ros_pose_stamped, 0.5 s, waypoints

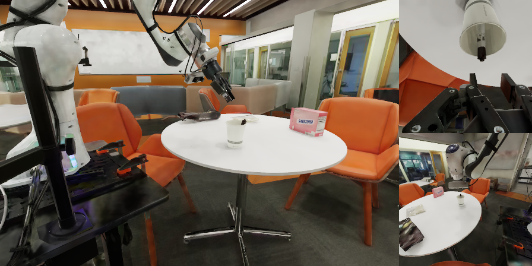R 594 -164 210, 22 -56 -80, 94 35 1, 37. Camera -75 -717 332, 64 71 -30, 74 -67 0
pose: {position: {x: 0.5936, y: -0.1641, z: 0.2098}, orientation: {x: 0.543, y: 0.778, z: -0.175, w: 0.262}}
gripper: {position: 0.0375}

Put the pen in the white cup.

pose: {position: {x: 0.5970, y: -0.1645, z: 0.2099}, orientation: {x: 0.543, y: 0.778, z: -0.176, w: 0.263}}
gripper: {position: 0.0374}
